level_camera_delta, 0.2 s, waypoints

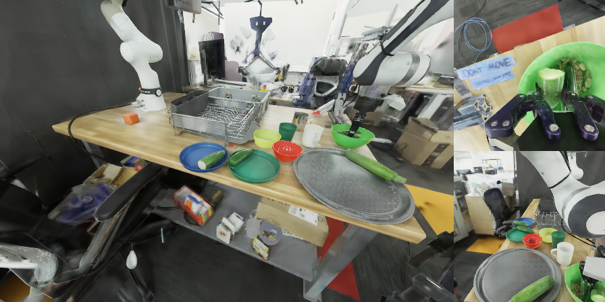R 571 314 641, 0 100 -1, -66 0 -75, 35. Camera 359, 1 54 84, 100 -2 0

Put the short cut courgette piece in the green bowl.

R500501500500500500513
